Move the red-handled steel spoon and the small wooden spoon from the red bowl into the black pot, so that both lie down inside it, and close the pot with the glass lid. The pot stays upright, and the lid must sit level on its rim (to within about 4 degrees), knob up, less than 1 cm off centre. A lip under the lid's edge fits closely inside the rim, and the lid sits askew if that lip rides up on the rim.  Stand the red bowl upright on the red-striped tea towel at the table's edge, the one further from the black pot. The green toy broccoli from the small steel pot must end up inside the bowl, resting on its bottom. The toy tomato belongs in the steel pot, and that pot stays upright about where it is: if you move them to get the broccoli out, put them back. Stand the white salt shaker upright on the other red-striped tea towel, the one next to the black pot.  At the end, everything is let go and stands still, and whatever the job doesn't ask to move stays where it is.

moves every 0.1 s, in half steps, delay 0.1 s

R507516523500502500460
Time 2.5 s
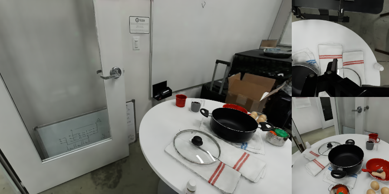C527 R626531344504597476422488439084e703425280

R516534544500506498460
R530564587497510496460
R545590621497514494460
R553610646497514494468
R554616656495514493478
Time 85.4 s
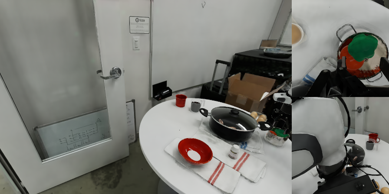C527 R688631408501600499516499401057e698468362

R505528505500492502500
R503526506502492502500
R505520505503492504500
R507518505502494502500
R508514503500494502500
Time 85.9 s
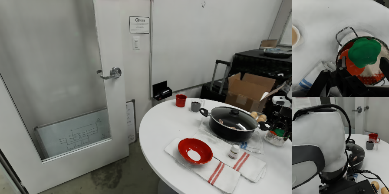C527 R689636408501600499517499401057e699471363

R508510503502494502500
R506506503502494502500
R505504503502494502500
R504504501500494502500
R502502502500494502500
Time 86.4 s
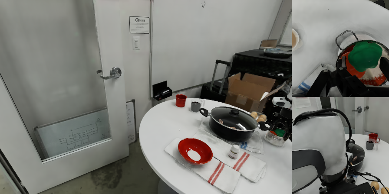C527 R690637408501600499517499401057e699473364

R502502502500494502500
hold
hold
hold
hold
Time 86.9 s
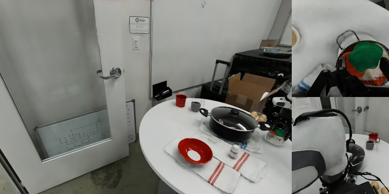C527 R690637408501600499520499402057e699473364

hold
R496502499
R494502499
R494502499
R496502499
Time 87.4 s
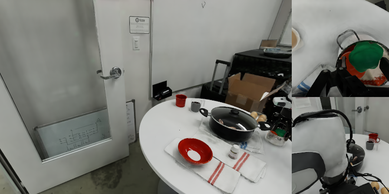C527 R691637408501600500520499402057e700473364

hold
hold
hold
hold
R500496500500500500460
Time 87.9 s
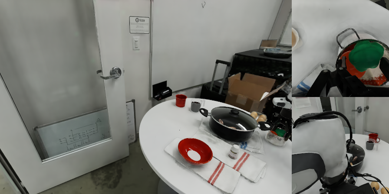C527 R690638408500600499519499402057e700473364

R500498500500500500460
R500498500500500500460
R500498498500500500460
R500498498500500500460
R500498498500500500460
